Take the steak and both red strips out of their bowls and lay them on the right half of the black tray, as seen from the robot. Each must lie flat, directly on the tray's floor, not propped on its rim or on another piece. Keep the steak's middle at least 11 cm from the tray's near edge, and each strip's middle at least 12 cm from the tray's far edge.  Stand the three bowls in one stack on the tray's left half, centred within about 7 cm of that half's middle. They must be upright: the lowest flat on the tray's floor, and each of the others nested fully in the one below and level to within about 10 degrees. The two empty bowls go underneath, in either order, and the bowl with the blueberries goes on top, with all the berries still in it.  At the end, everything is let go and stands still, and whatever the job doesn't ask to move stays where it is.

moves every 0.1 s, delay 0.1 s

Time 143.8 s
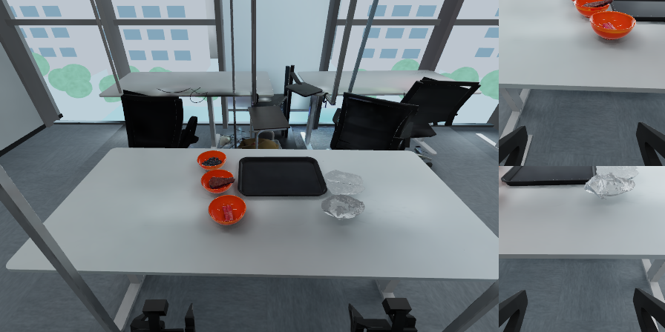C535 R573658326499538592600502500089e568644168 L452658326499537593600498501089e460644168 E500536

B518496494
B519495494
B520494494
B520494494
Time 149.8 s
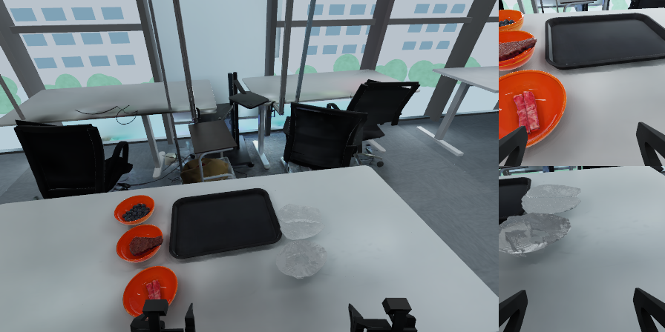C536 R574662327499538592600502500089e568648168 L453662328500537593600498501089e460648169 E500536

B520494494
B520495494
B520495494
B520495494
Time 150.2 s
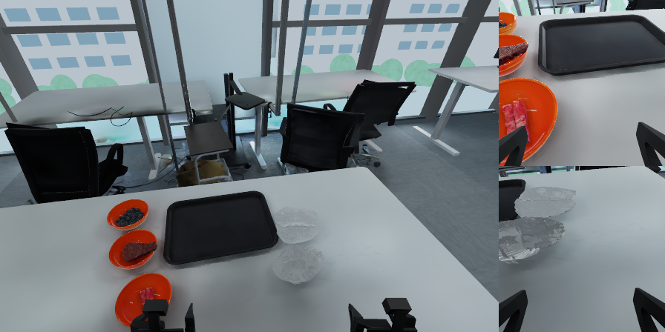C536 R576660327498538592600502501089e573647168 L455660326498537593600498503089e465646167 E500536

B520495494
B520495494
B520495494
B520495494
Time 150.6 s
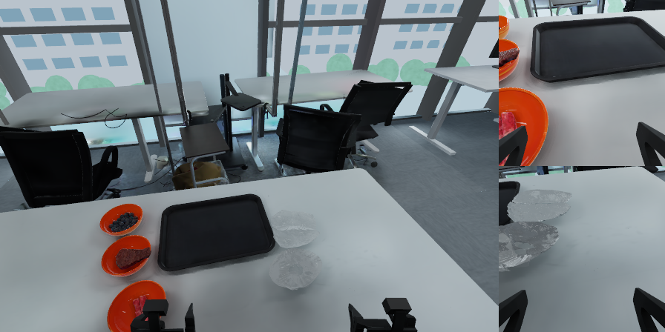C536 R570663327499538592600502501089e565650169 L449663327499537593600498502089e457650168 E500536

B520495494
B520495494
B520495494
B519495494
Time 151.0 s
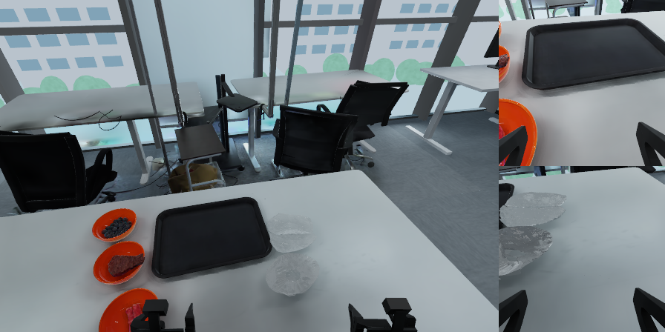C536 R574660325499538592600502500089e569647166 L452660325499537593600498501089e460647166 E500536

B519495494
B519495494
B520495494
B515496496
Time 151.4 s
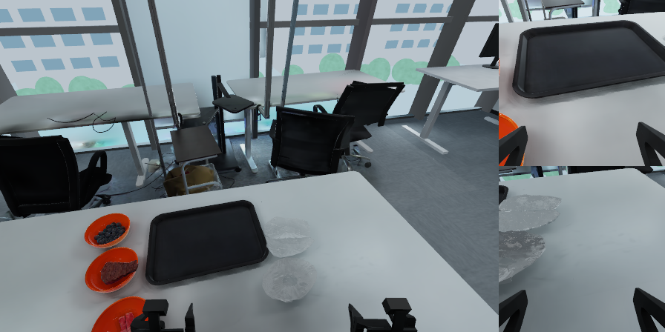C535 R572658326499538592600502500089e567644167 L451658326500537593600498501089e459644167 E500536

B511497498
B506498499
hold
hold
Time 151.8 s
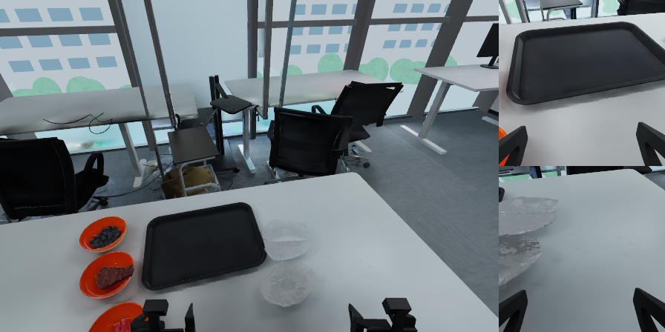C535 R576659323499538592600502500089e570645164 L454658323500537593600498501089e461645164 E500536

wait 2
L496499497501502510500
L491499493502505519500
L487499488502508526494
L484500486502508529494
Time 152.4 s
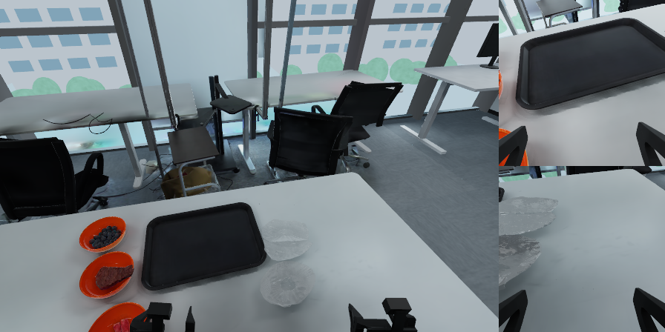C535 R576660325498538592600502502089e573646166 L452660321495535594598520497086e455644162 E500536

L484500486502508530493
L487500486502509530500
L487500486502509530494
L486499486502508530500
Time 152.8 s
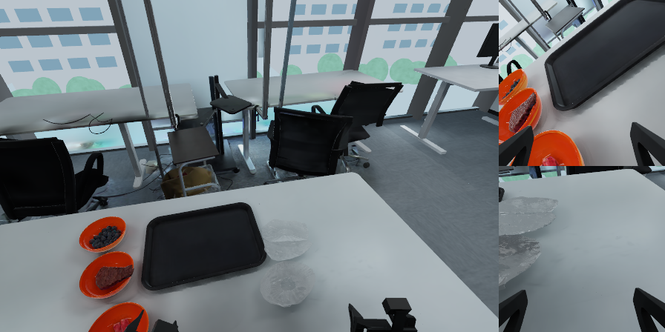C535 R576660325498538592600502502089e573646166 L445660316491529595579560489077e437637157 E500536

L486499487502508530494
L487500487502509529500
L485501486500509529493
L483503484497509530495
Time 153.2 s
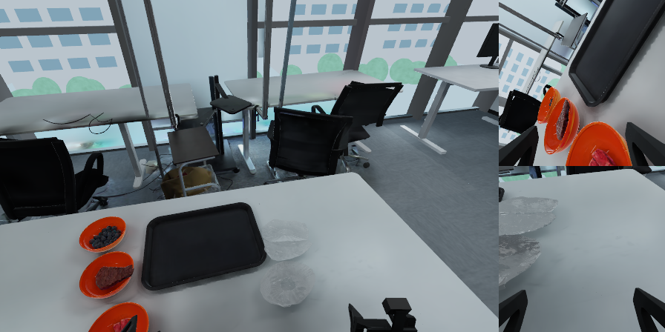C535 R576660325498538592600502502089e573646166 L440658311492522597546587484069e419628154 E500536

L482504482490509527490
L481505481484508524493
L481502482477506517490
L482502483472504512493e445460522
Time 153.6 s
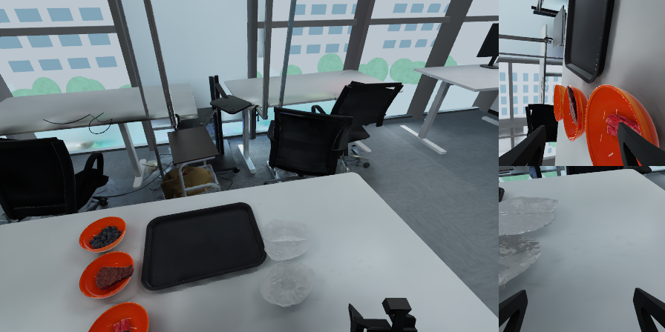C535 R576660325498538592600502502089e573646166 L433663303491540591515591462056e401616156 E500536

L485502485469501506490e453468528
L487502486467499502494e460476533
L489500489468496498492e469486536
L490499493470495496495
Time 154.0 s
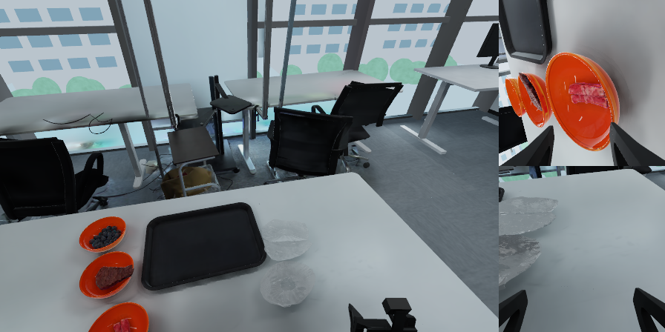C535 R576660325498538592600502502089e573646166 L428666296489572568513569429044e387607164 E500536

L491496499476495496494
L491495502481496497500e487501532
L493496502487497498500e498508520
L495498503491496497500
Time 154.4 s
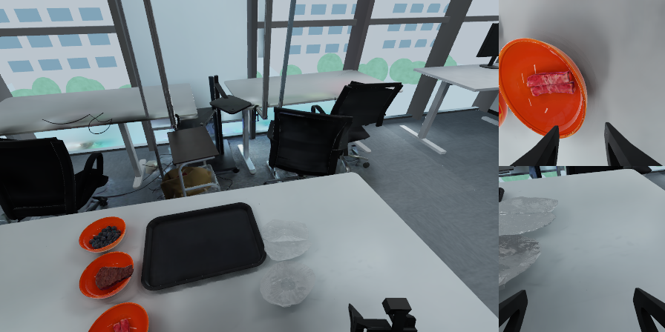C535 R576660325498538592600502502089e573646166 L425666294491592539521540411037e379605177 E500536

L498499502495498498500
L499499502
L499497502e502502500
L500498501e503502499
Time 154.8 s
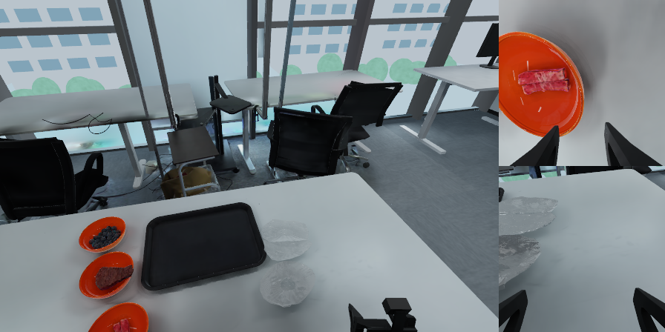C535 R576660325498538592600502502089e573646166 L424667294492594533524534409037e379607180 E500536

L501498501
L500498501
L500498501
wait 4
L497512504
L494525507
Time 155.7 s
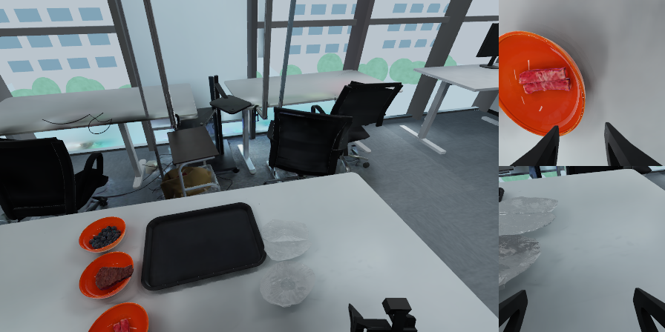C535 R576660325498538592600502502089e573646166 L424667294492594533524534409037e380608180 E500536

L493531509
L494528510e519524500
L496520511e520523499
L500516508
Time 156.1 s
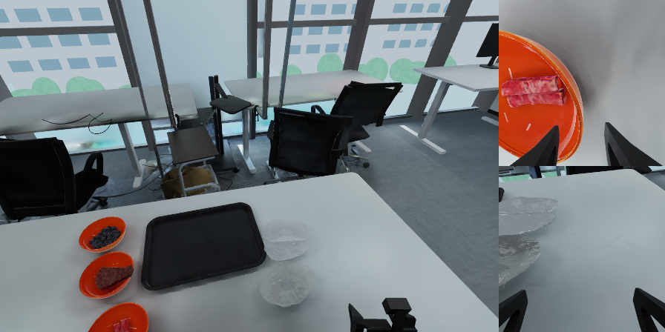C535 R576660325498538592600502502089e573646166 L421679298491594533524534409037e384614181 E500536

L501513505500500500492
L498511506500500501492
L497506505501500501468e509509499
L498501503501500500472e508507496
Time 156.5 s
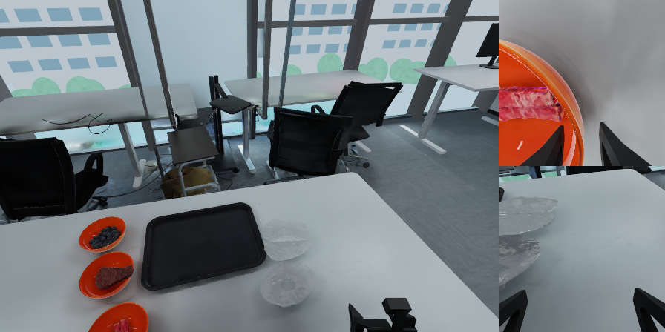C535 R576660325498538592600502502089e573646166 L421684300491594533524534409014e388618181 E500536

L502500499500499499487
L501500498
hold
hold
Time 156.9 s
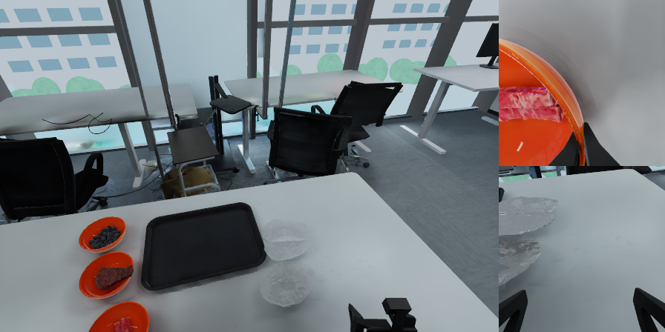C535 R576660325498538592600502502089e573646166 L422684300491594533524534409003e389619181 E500536

L500480499
L500460499
L502443515
L505439528502501502498e488496531
L510456552503501501498e498513553
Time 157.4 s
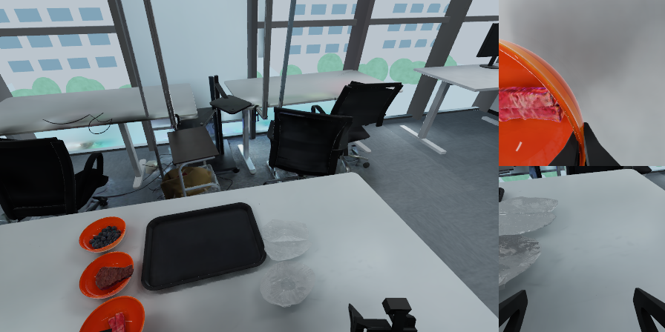C535 R576660325498538592600502502089e573646166 L423669300492596527525528407003e385617186 E500536

L513472571505500501498
L520487580e518530580
L520490594e528534593
L524488612503499501498e537537607
